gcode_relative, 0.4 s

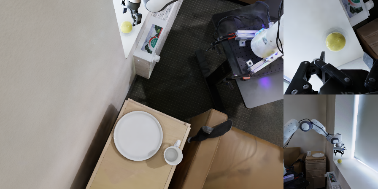R 684 -322 359, 22 8 -97, -30 95 2, 88. Camera 797 292 1451, -5 -18 -98, -96 29 0

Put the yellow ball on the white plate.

G91 G1 X0.0 Y-0.8 Z0.2
